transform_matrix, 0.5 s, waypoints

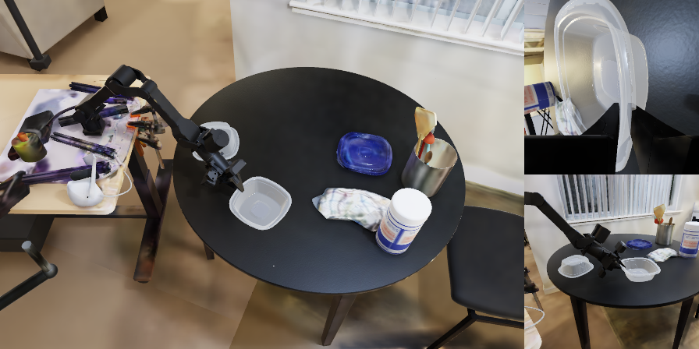R 542 -246 59, 64 -46 -62, -50 36 -79, 6. Camera 623 -980 1077, -1 62 -79, 100 1 0
matrix: -0.585 -0.498 0.640 0.542 -0.811 0.365 -0.457 -0.246 -0.005 -0.786 -0.618 0.059; gripper: 0.006

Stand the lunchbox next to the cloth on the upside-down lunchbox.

matrix: -0.393 -0.568 0.723 0.489 -0.919 0.240 -0.311 -0.181 0.003 -0.787 -0.617 0.120; gripper: 0.000
